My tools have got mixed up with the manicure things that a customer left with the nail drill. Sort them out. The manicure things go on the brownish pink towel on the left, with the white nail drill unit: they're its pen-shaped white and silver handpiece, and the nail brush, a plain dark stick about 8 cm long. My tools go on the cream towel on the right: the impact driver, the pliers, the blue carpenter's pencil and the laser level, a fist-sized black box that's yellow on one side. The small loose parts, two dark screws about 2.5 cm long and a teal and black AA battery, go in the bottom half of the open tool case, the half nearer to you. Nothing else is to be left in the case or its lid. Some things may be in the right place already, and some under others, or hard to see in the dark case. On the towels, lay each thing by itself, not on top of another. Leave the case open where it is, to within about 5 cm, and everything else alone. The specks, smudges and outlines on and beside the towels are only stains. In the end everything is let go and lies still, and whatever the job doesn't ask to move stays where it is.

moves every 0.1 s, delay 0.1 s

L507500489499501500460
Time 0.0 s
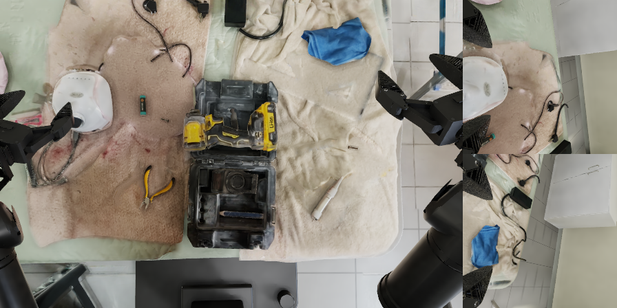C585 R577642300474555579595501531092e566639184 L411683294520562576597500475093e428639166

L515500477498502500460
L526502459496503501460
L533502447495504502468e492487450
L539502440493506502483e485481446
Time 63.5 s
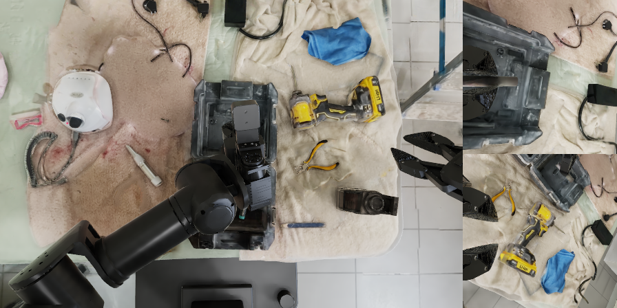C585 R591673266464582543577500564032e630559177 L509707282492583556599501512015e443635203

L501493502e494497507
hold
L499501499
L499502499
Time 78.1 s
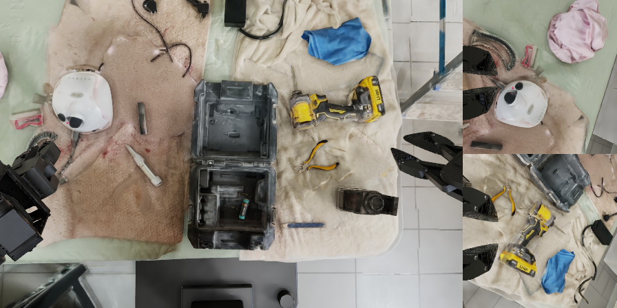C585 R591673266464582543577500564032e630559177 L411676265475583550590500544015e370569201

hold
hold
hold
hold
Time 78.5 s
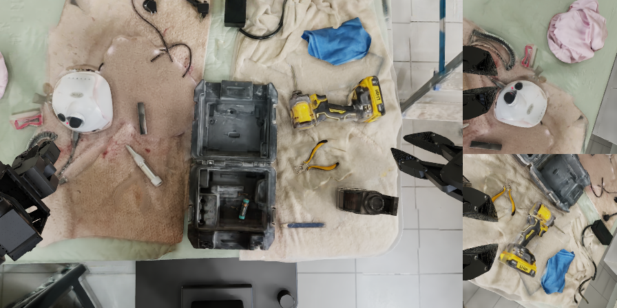C585 R591673266464582543577500564032e630559177 L411675265475583550590500544015e370569201

hold
hold
hold
hold
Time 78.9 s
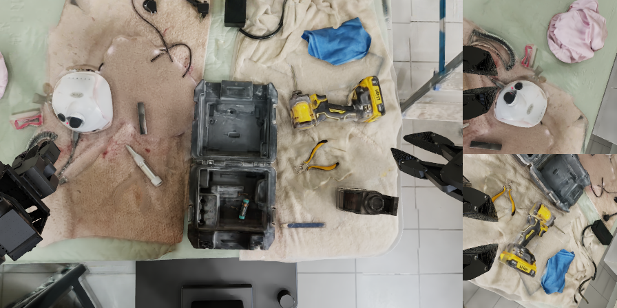C585 R591673266464582543577500564032e630559177 L411675265475583550590500544015e370569201

done
